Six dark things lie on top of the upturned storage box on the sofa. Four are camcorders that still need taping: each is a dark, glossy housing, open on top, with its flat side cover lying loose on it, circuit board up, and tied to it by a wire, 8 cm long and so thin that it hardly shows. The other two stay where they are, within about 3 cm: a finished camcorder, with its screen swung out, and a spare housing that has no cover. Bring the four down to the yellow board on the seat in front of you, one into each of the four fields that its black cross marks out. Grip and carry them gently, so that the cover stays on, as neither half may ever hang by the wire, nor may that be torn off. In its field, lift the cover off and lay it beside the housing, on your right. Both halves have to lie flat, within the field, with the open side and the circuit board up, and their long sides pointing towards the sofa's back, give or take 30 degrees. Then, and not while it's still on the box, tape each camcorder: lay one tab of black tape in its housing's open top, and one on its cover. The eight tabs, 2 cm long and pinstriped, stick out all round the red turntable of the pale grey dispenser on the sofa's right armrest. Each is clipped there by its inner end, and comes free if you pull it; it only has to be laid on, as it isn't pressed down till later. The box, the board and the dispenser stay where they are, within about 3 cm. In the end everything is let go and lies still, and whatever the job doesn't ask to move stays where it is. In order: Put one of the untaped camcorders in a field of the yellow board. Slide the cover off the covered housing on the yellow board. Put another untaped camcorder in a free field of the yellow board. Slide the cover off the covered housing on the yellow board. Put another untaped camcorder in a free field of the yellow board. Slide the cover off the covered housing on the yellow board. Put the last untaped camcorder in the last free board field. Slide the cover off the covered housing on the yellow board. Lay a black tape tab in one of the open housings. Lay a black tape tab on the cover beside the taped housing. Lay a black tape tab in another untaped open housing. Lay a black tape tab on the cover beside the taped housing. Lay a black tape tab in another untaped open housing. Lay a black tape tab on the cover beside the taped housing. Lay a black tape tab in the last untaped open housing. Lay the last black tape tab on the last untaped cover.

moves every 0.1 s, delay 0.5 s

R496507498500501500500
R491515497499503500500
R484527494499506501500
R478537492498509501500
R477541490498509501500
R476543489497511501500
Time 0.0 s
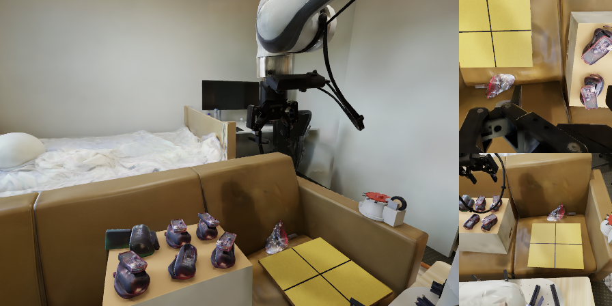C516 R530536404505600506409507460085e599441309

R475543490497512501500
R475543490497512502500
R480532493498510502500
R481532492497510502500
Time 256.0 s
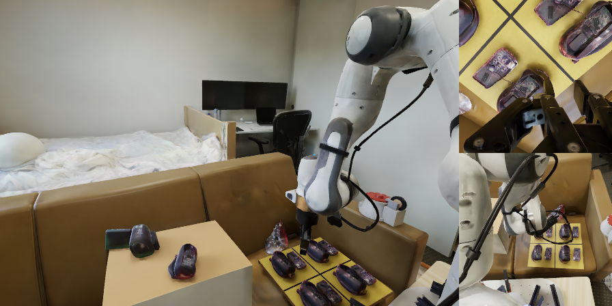C516 R566638420500600499467499406025e588473378

hold
hold
R500501501500500500540
R500501501500500500540
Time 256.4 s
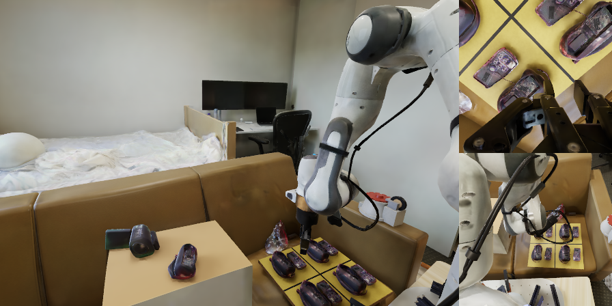C516 R566637420500600499468499405025e588473378

R500501501500500500540
R500501500500500500540
R500501500500500500540
R500501500500500500532
R500501500500500500524
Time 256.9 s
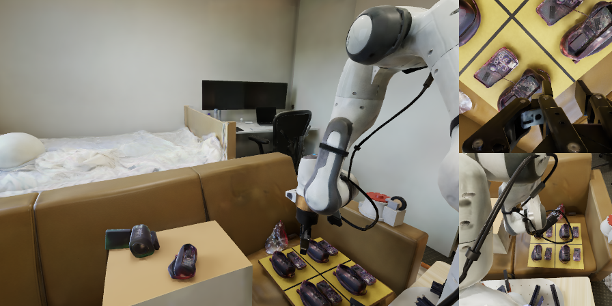C516 R566637420500600499468499405037e588473378

R500501500500500500515
R500501500500500500507
hold
hold
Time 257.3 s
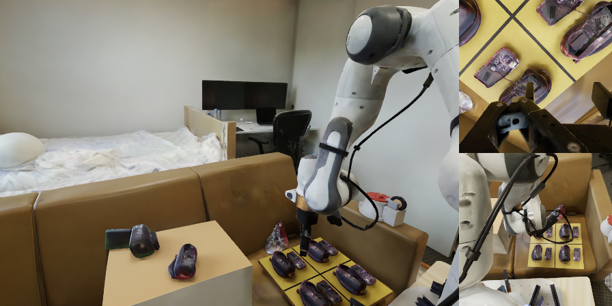C516 R566637420500600499468499405074e588473378

hold
hold
hold
hold
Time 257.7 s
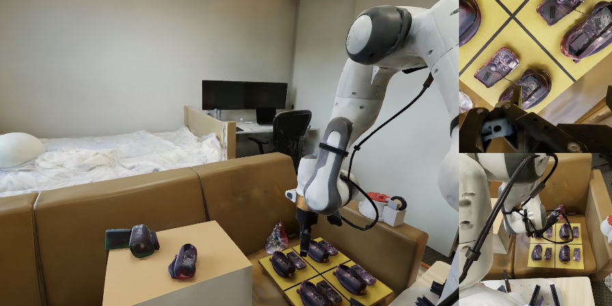C516 R566637420500600499468499405085e588473378

hold
hold
hold
hold
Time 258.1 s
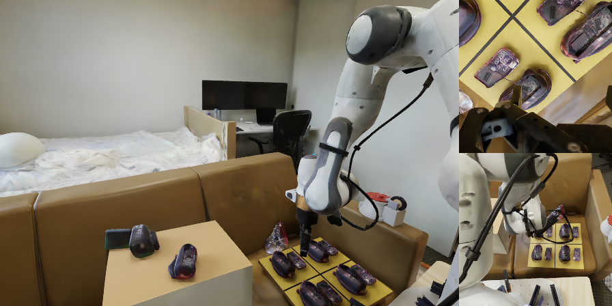C516 R567637420500600499468499405085e588473378

hold
hold
hold
hold
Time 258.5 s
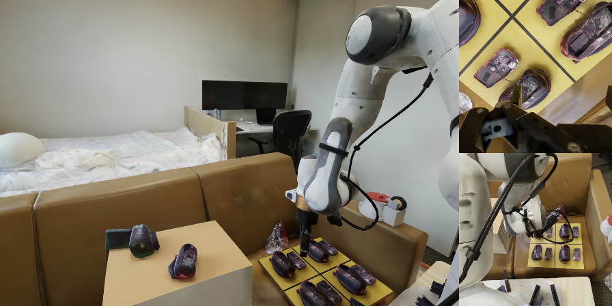C516 R567638420500600499468499405085e588473378

done
